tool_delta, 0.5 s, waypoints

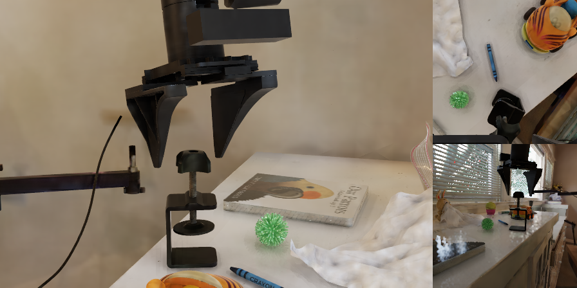R -31 130 572, 12 98 -16, -86 2 -51, 72. Camera 253, 0 21 98, 100 0 0

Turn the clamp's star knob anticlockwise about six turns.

R505498503495504537463
